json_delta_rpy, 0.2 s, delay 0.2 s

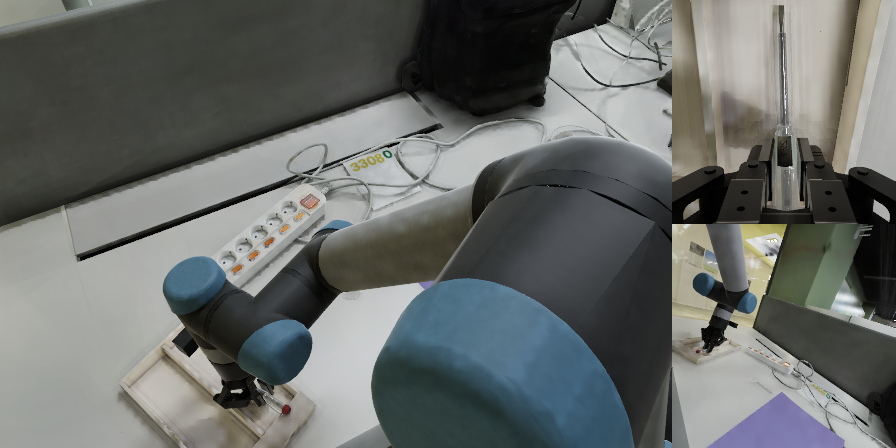R 379 315 39, -21 -11 -97, 45 -89 0, 13. Camera 77 339 853, 54 -28 -80, -47 -88 0

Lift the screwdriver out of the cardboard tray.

{"arm": {"position": {"x": 3.3, "y": -5.7, "z": 19.3}, "rotation": {"roll": 0.6, "pitch": -1.0, "yaw": -0.3}, "grip": 0.00}}
